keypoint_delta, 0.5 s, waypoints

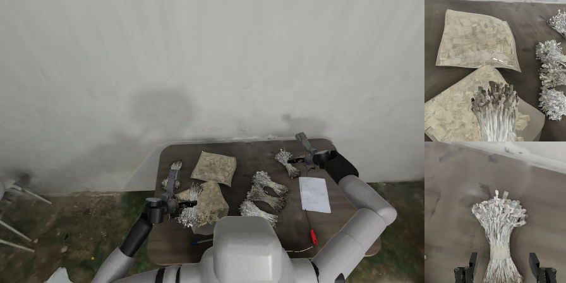R 442 1067 725, -18 82 55, 95 0 31, 65. L -127 1001 444, 44 78 45, 90 -33 -30, 31. Camera 1185, -2 78 63, 100 3 0

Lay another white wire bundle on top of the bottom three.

R500500500 L582432515475513503533487494
